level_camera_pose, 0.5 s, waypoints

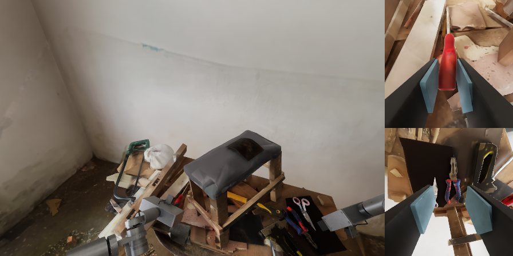R 488 648 345, -16 96 24, -95 -8 -31, 41. L -77 745 476, 34 69 64, 89 -1 -46, 21. Base. Camera 793, 0 57 82, 100 -1 0
R622662336484596524405492469041 L481686369534569564589499454021 B500500500

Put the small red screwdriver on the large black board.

R622662336484596524405492469042 L465671356548570553576498435005
